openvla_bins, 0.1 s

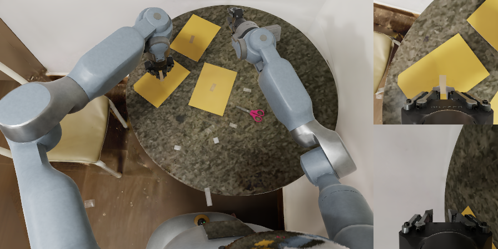R 151 -398 1000, -17 -62 77, 10 76 64, 29. L -89 -165 980, -2 26 97, 97 -22 8, 12. Camera 913, 0 -35 -94

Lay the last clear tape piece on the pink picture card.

128 128 128 128 128 128 75 128 131 134 127 128 128 0
